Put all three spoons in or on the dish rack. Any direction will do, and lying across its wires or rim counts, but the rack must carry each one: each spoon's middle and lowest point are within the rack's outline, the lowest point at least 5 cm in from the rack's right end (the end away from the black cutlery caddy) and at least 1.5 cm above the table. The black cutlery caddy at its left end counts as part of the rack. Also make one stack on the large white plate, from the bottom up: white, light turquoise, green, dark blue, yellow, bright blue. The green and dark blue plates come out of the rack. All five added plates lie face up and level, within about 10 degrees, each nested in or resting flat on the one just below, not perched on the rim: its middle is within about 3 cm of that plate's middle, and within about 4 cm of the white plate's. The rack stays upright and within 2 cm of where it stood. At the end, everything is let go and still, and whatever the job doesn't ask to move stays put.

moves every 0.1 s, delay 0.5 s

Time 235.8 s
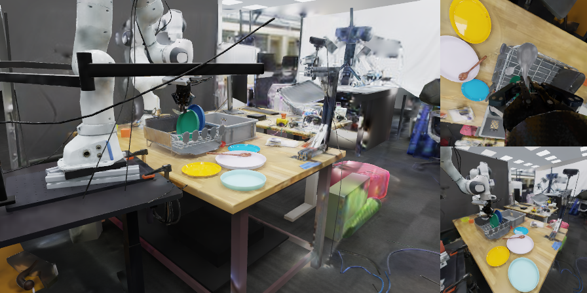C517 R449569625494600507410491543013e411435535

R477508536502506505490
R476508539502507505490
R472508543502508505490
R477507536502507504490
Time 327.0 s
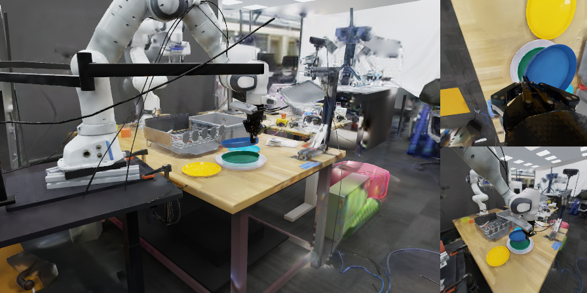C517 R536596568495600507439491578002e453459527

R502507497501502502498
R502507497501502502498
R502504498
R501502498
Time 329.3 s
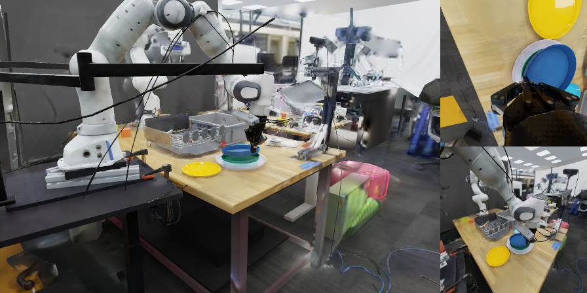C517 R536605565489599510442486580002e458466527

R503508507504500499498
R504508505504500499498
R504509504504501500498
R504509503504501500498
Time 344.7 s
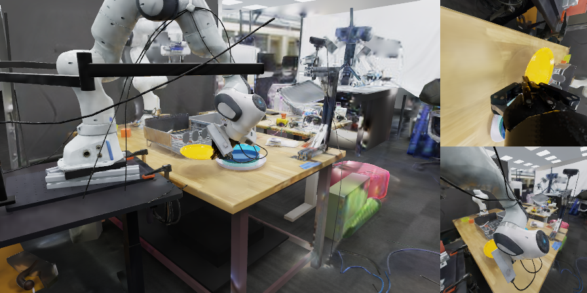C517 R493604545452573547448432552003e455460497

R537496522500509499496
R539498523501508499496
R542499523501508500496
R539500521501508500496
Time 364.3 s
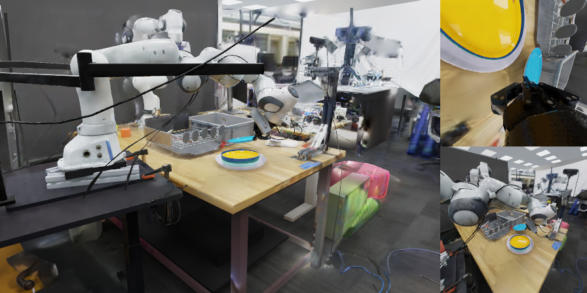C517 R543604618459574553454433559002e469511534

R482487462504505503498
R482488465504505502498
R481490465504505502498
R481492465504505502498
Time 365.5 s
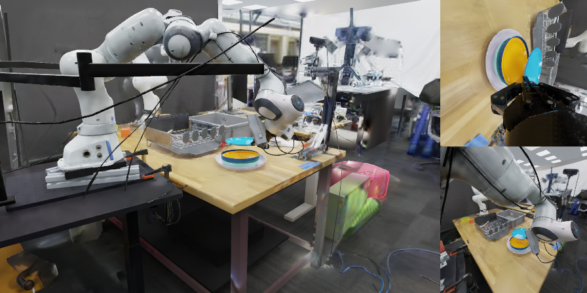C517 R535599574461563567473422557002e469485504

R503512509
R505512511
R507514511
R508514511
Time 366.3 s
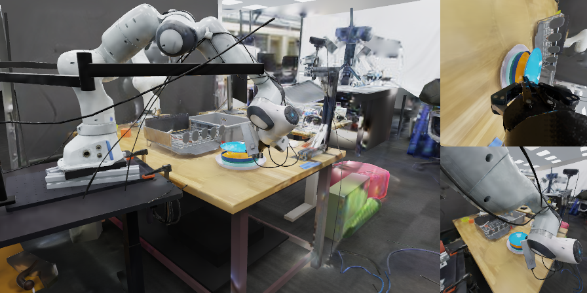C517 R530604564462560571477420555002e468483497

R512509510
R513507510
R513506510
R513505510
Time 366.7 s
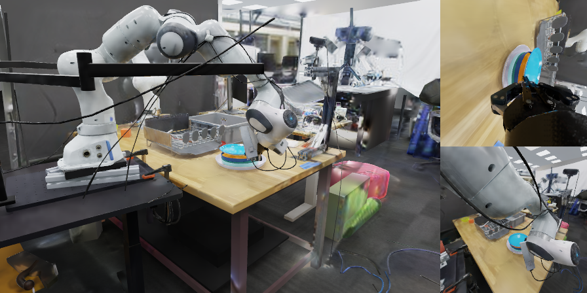C517 R529607564462559571478420555002e468485497

R513505510
R512504512500499498514
R510502512500499498506
R508501509500499499513
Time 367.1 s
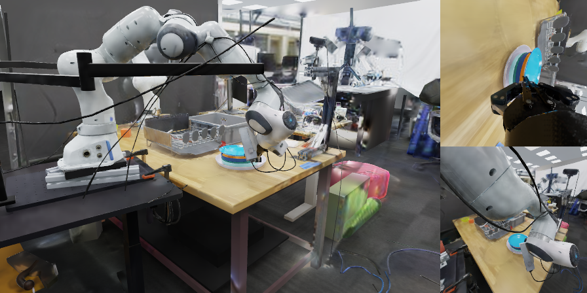C517 R529608564462559571478420555002e468486497

R506500506
R505500503500500500506
R504501502
R504501502
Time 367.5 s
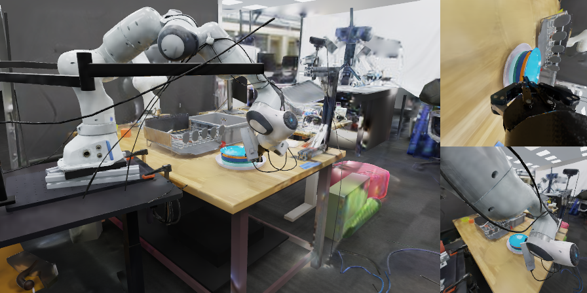C517 R530608565463560571476420555013e469487498

R503500502
R503500502
R502500502
R500499502
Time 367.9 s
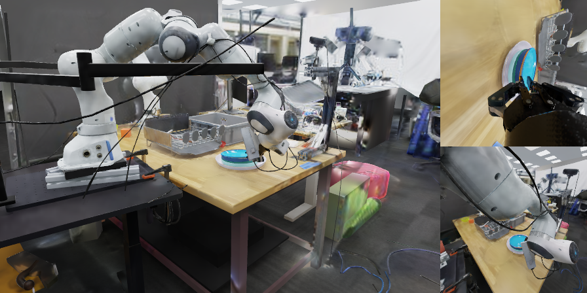C517 R531608566463560571476420555017e469487499

hold
hold
hold
hold
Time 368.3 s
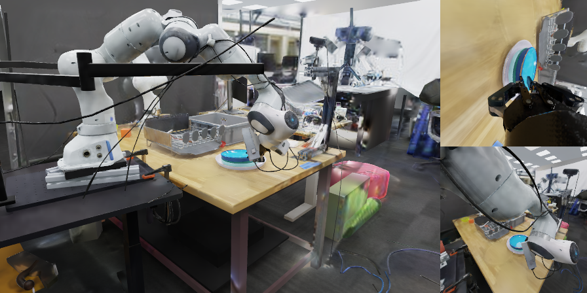C517 R532608567463560571475420555017e469488499

hold
R503487490
R508475480
R508453478495500498520
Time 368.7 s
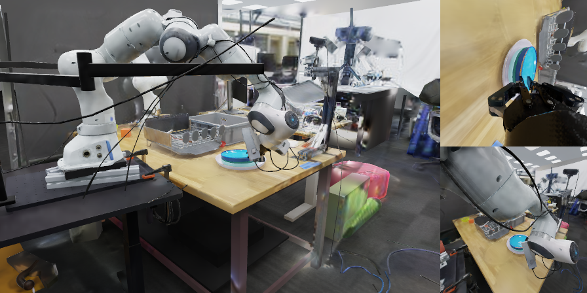C517 R532608567463560571475420555017e469488499

R506435479491500495520
R500420484484499492540
R492413489479498491540
R485436491482498493532
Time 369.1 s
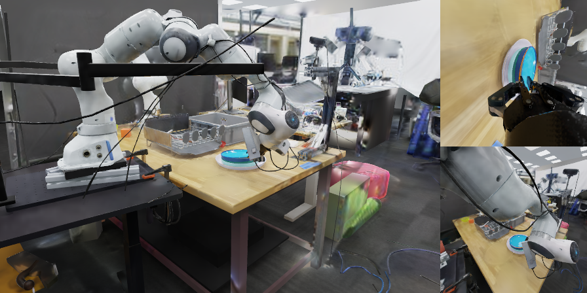C517 R533607567463559571476420555017e469486499

R483463492487499495522
R484490489491500497513
R487507486494501498500
R491512487496501498500
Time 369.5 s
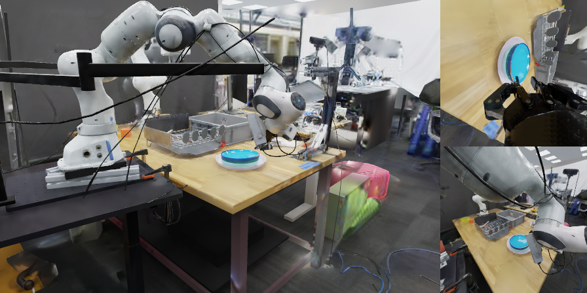C517 R539588563467567567472426561048e465476500

R494509489496501498500
R496503493497500498500
R497498496498499498500
R499495498
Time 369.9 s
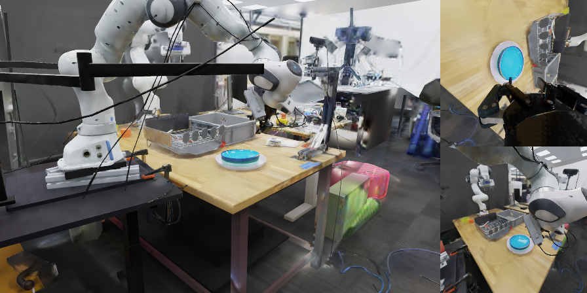C517 R536576564468573560469432566071e458463503

R499496500
hold
hold
R500502500
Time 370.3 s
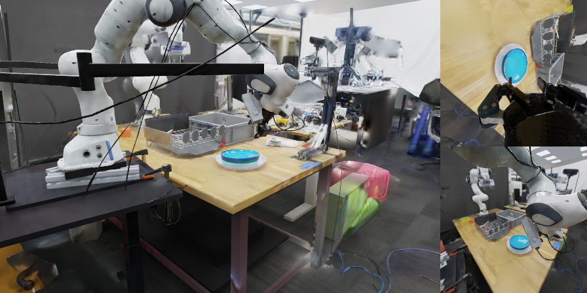C517 R535580561469575559471434569071e458463503

R501502500
R502502500
R502501501
R502501501
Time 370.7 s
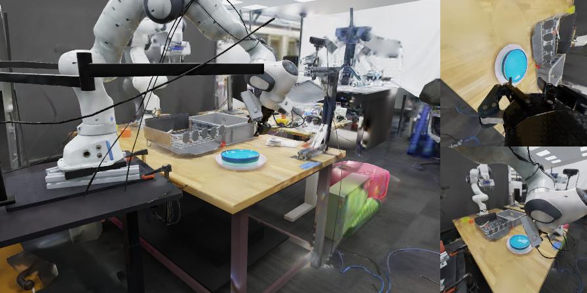C517 R534578561469576557469435569071e457461503

R502501502
R502501502
R502501502
R502501502
R502501502
R502500501
R502500501
R502499501
R502499501
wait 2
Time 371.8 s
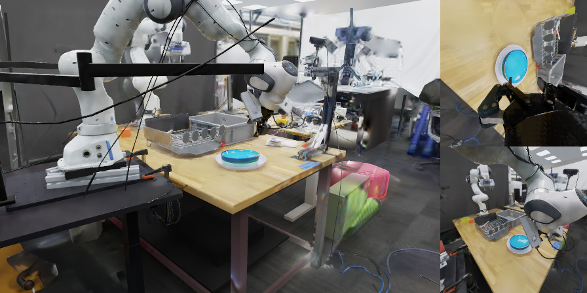C517 R534579561469576557469435569071e457461503

hold
hold
hold
hold
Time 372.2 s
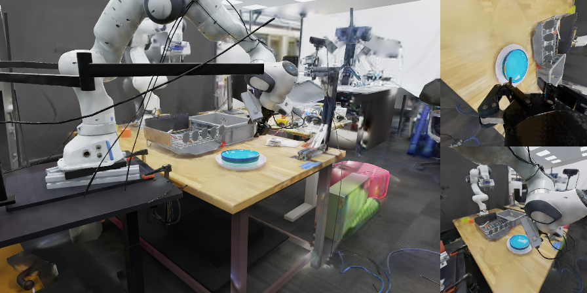C517 R535579561470576557469435569071e457461503

hold
hold
hold
hold
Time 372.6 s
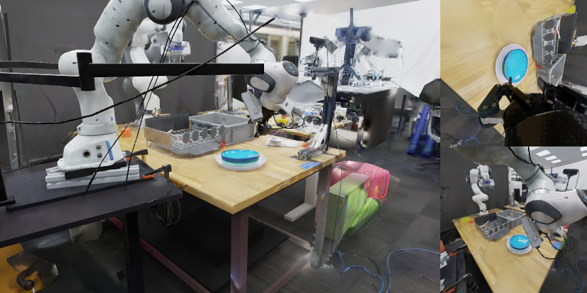C517 R535579561470576558469435569071e457461503

hold
hold
hold
hold
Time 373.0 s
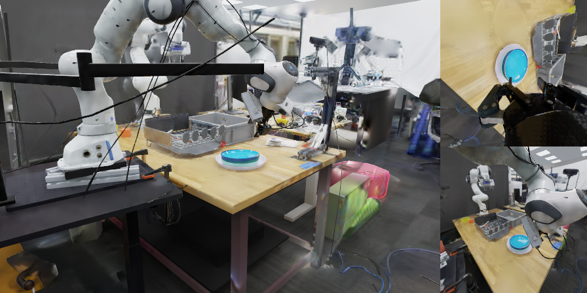C517 R535579561470576558468435569071e457461503

hold
hold
hold
hold
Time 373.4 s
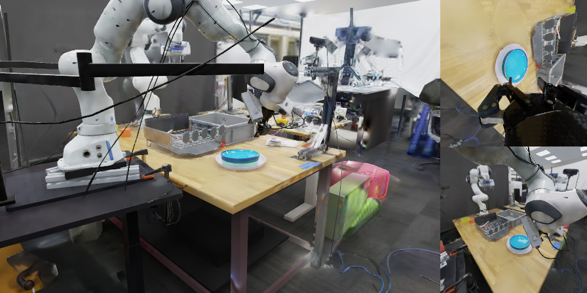C517 R535579561470576558468435569071e457461503

done
